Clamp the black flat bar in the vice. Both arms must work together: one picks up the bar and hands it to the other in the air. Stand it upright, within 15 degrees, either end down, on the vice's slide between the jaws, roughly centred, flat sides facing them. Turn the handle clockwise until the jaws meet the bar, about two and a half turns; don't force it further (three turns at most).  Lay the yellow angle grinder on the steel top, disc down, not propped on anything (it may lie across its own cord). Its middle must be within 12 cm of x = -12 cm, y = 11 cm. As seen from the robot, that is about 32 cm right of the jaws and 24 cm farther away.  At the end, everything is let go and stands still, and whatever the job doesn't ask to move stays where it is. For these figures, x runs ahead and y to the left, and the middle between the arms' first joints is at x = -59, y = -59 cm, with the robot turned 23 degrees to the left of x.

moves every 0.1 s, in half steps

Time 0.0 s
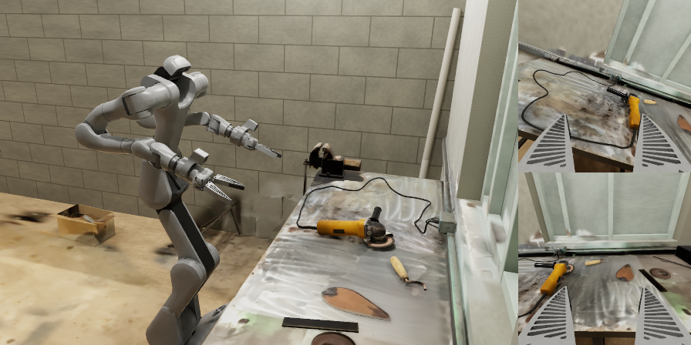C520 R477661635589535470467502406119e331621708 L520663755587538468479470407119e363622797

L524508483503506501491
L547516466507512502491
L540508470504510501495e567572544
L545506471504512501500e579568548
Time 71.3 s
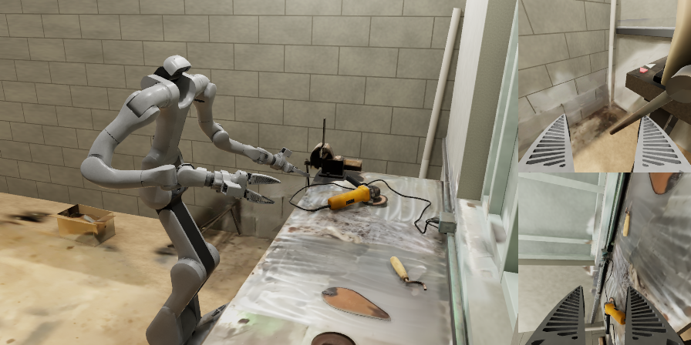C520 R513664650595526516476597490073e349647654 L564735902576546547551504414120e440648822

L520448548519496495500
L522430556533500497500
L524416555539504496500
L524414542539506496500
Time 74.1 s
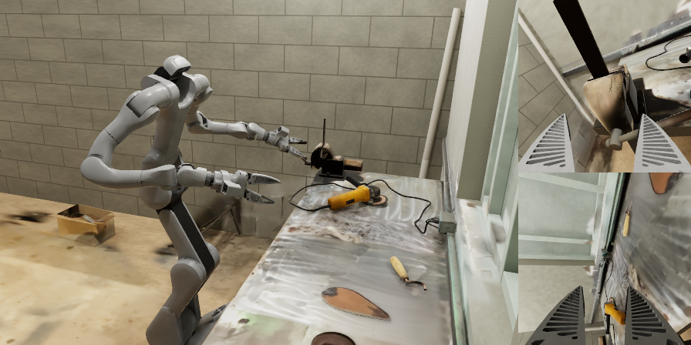C520 R513664650595526516476597490073e349647654 L566695877592537513495543410120e412633837

L498516490494494500500
L499512492494496500500
L500510494
L500510494497498499500
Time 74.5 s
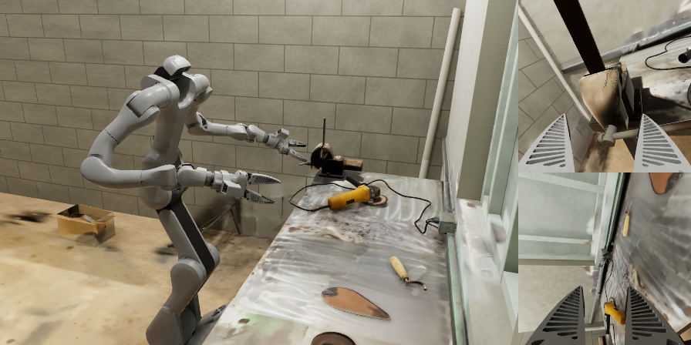C520 R513664650595526516476597490073e349647654 L565698875591538513497540408120e412634836

L501508496497496499500
L501506496
L501506496498498501500
L501504497
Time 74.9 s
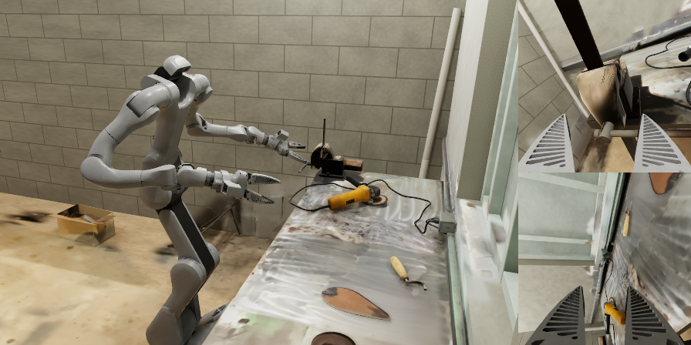C520 R513664650595526516476597490073e349647654 L564700874591539514498538408120e411635835

hold
hold
L504498499
L504498499
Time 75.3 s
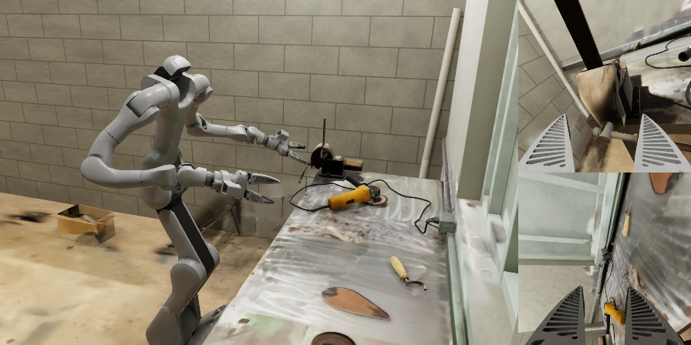C520 R513664650595526516476597490073e349647654 L565700874591539514498538408120e411635835

hold
hold
hold
hold
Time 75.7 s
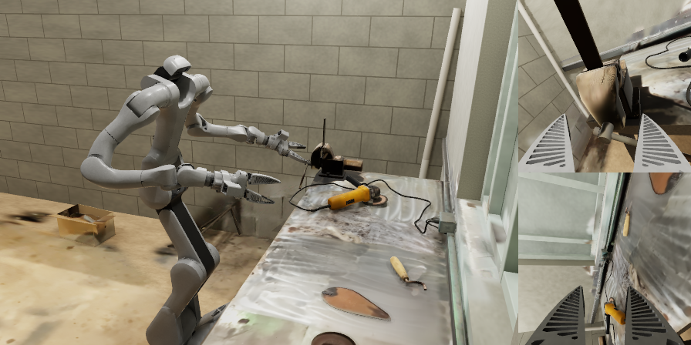C520 R513664650595526516476597490073e349647654 L565700874591539514498538408120e412635835

hold
hold
hold
L499514498494496500500
L498530494489492500500
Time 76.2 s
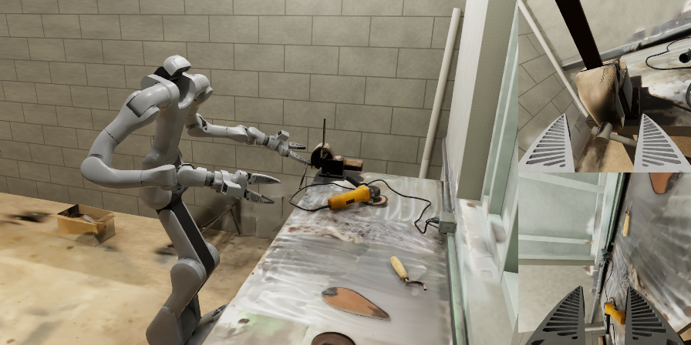C520 R513664650595526516476597490073e349647654 L565701874591539515500536407120e412636834

L494550496487486500500
L491560499485484501500
L492568507483482500500
L493572515483480500500
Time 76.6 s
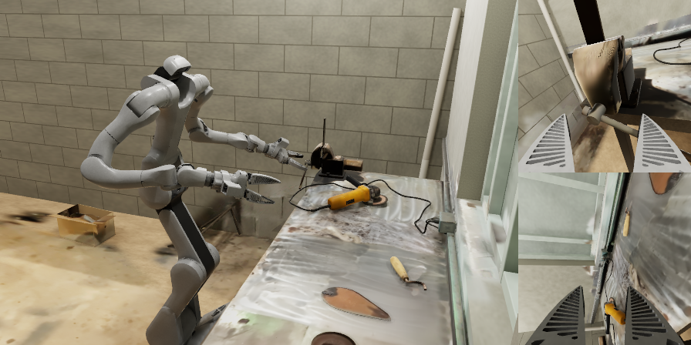C520 R513664650595526516476597490073e349647654 L563714874589541521511526404120e414642829

L497550510487486500500
L502544516487484498500
L500556530484478497500
L500556530485478499500
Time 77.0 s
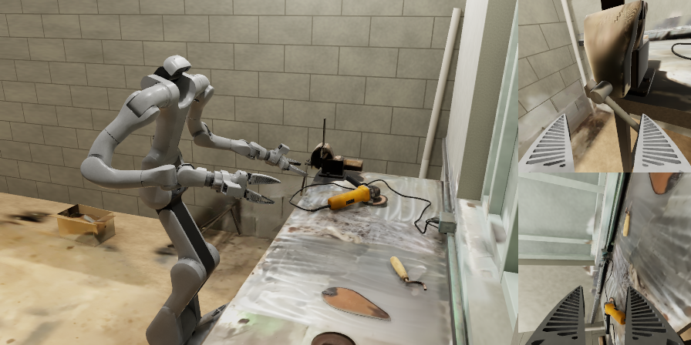C520 R513664650595526516476597490073e349647654 L563725878585544528523516404120e420646825

L505548538486478497500
L507546553486474497500
L507536549489478498500
L511520553488478496500
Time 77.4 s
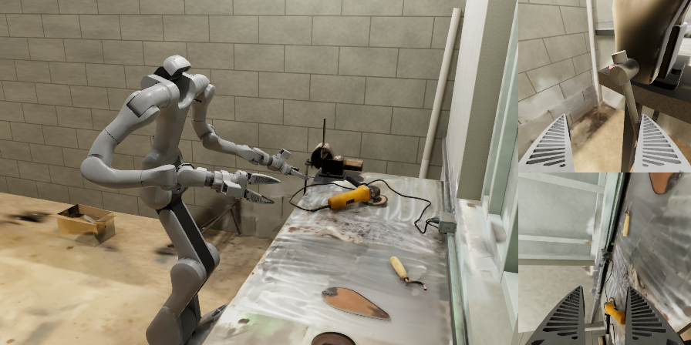C520 R513664650595526516476597490073e349647654 L563735887581546537538506408120e429649822

L515510569490476495500
L512502557494482496500
L515486558501484496500
L518474568505484496500
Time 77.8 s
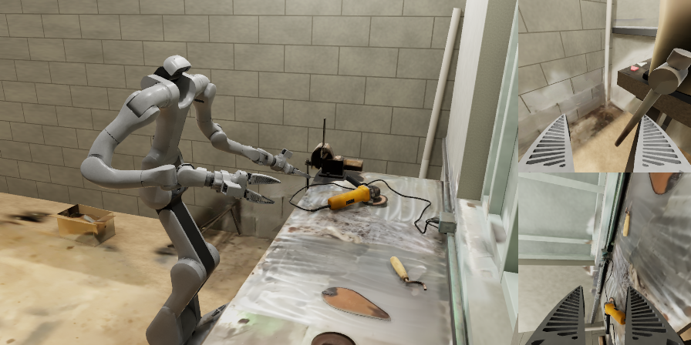C520 R513664650595526516476597490073e349647654 L566736897576546545550502413120e439648822

L515474552505490496500
L516454550518496496500
L517436560528498496500
L519422559537502495500
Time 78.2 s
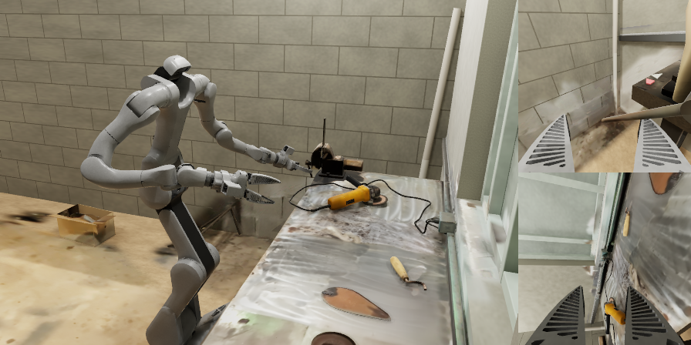C520 R513664650595526516476597490073e349647654 L568729907576539552552513415120e445646824

L519418546539506496500
L517418534539510501500
L517416528539512501500
L518414521539516503500
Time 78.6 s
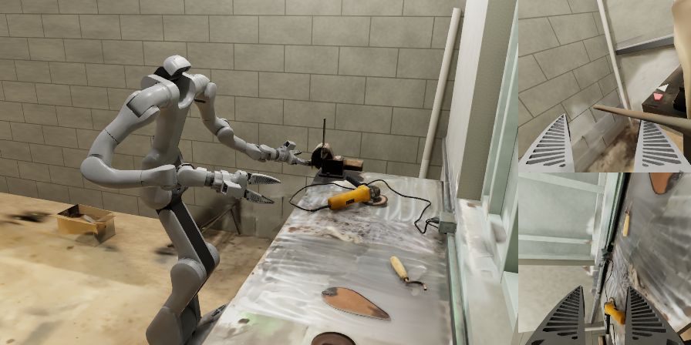C520 R513664650595526516476597490073e349647654 L571716912579527555545535418120e446642827

L518414515536520504500
L517410506534524505500
L519408499532526505500
L517410488526532508500
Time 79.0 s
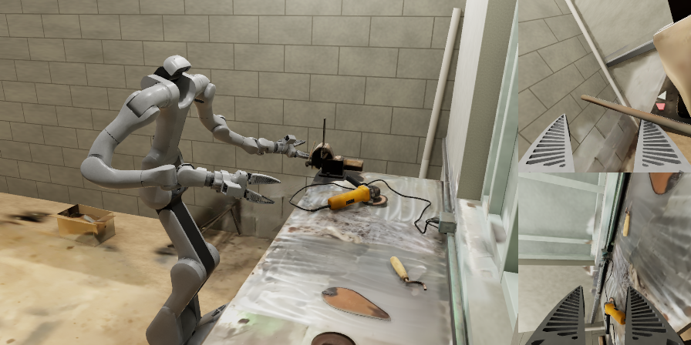C520 R513664650595526516476597490073e349647654 L574702912586521546529554421120e441638833

L516410479521536510500
L511416466514536510500
L508422457510536511500
L501440444504532511500
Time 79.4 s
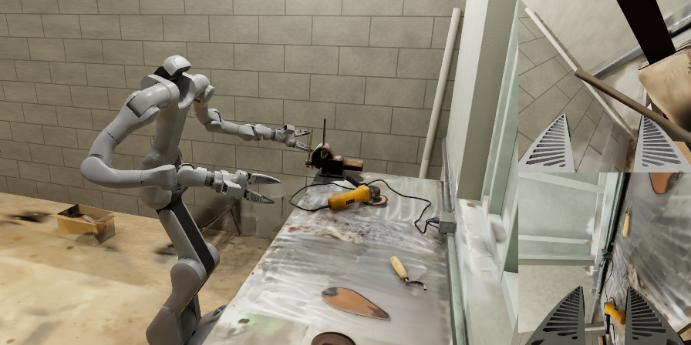C520 R513664650595526516476597490073e349647654 L576688905593525526505561421120e432630840

L494454436499526509500
L492474454498516505500
L487492452494510506500
L480502439489506506500
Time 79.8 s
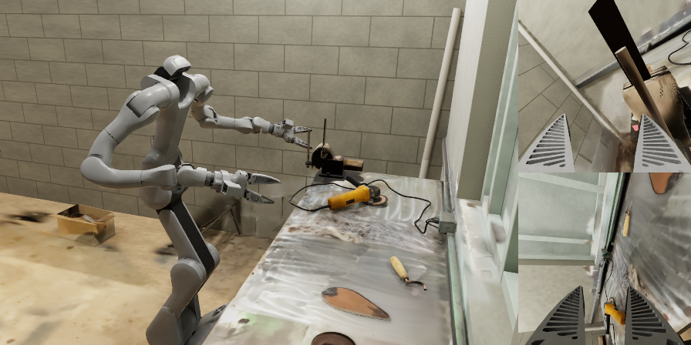C520 R513664650595526516476597490073e349647654 L575682894594529515495558419120e425626843

L482504445491506505500
L480518450489502504500
L476530445487498505500
L476534447487496505500
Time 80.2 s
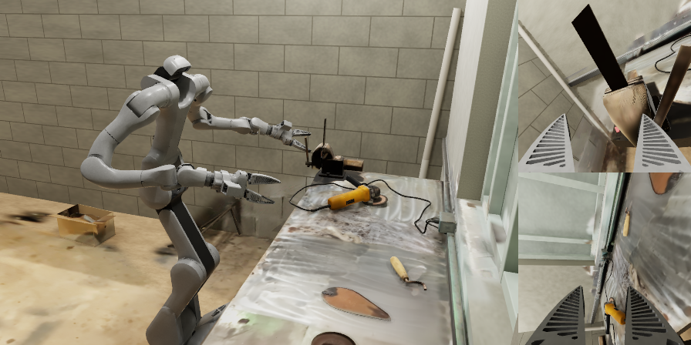C520 R513664650595526516476597490073e349647654 L571685884594533513494551414120e417628841

L483524466491498503500
L489514483
L476504494
L459500498
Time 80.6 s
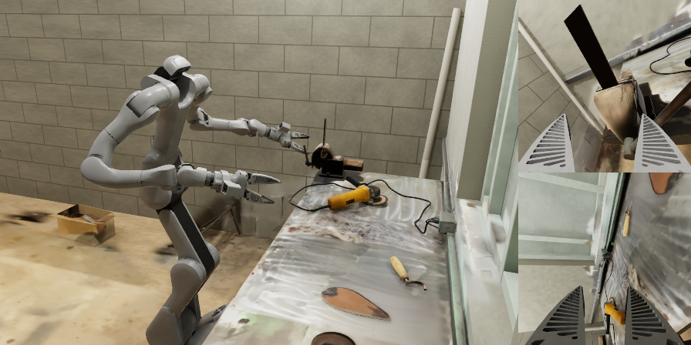C520 R513664650595526516476597490073e349647654 L568687880593534512494548413119e412628840

L436480504
L421462505
L436450504
L455444504
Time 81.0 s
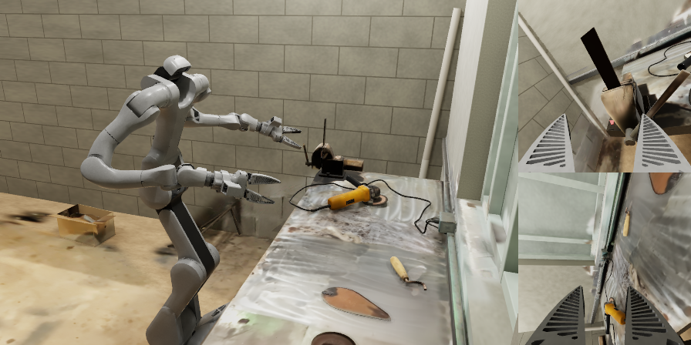C520 R513664650595526516476597490073e349647654 L556677881593533512494548413119e401624840

L477466502
L489494500
L496504499
hold
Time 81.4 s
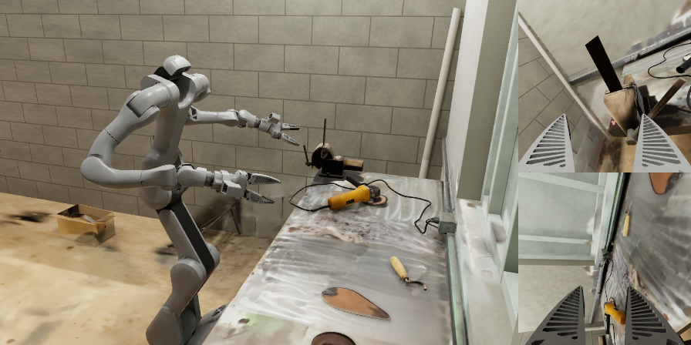C520 R513664650595526516476597490073e349647654 L555675881593534512494548413119e398622840

hold
hold
hold
hold
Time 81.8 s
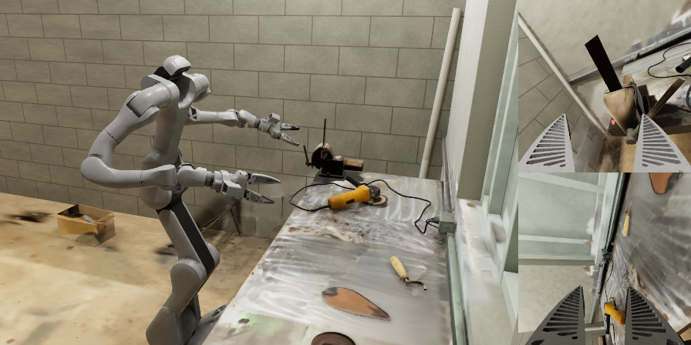C520 R513664650595526516476597490073e349647654 L554675881593534512493548413119e398621840

hold
hold
hold
hold
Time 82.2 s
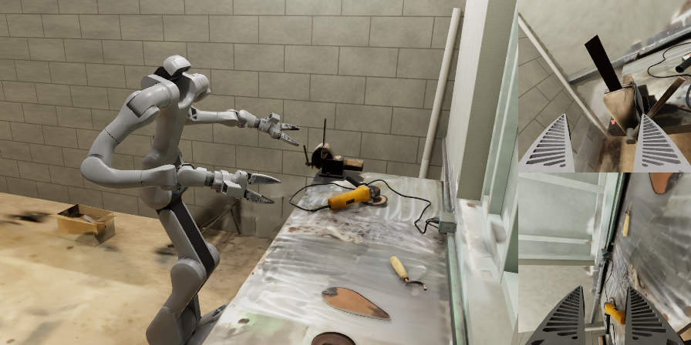C520 R513664650595526516476597490073e349647654 L554675881593534512493548413119e398621840

hold
hold
hold
hold
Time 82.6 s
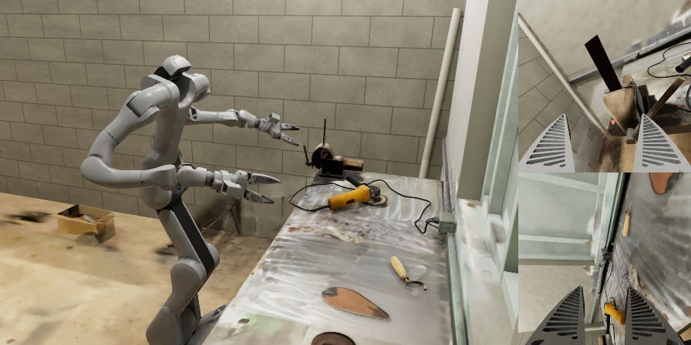C520 R513664650595526516476597490073e349647654 L554675881593534512493548413119e398621840

done
